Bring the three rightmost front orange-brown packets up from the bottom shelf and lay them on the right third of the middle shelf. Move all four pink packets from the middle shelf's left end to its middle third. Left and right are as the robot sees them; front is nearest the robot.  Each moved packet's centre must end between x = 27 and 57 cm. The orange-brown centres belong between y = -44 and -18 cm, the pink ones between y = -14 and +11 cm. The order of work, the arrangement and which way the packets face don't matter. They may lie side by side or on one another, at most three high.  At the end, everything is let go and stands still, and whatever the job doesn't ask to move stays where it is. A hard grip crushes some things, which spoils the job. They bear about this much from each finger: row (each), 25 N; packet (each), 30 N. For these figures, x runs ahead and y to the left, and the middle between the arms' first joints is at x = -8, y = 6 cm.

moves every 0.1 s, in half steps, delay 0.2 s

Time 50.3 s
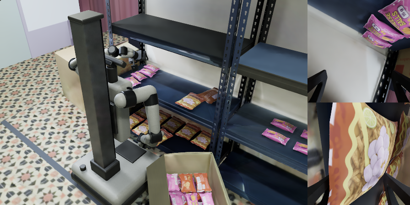C535 R503858637548561563535421550061e494770551 L476713687550564558413537534089e364708664

R495500497498500501482
R488500492500498503489
R496496498501498502494
R496498501e492504491
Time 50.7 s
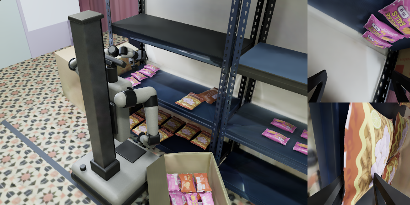C535 R503856638548560564534420549035e492771549 L476713687550564558413537534089e364708664

R496500501e491504492
hold
hold
hold
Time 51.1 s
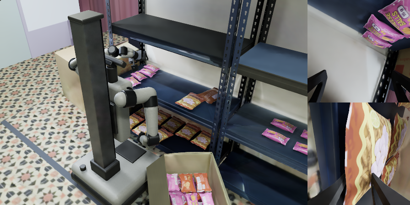C535 R503856638548560565534420549032e491771547 L476713687550564558413537534089e364708664

hold
R500500500500500500495
R500500500500500500495
R501500502500500500494
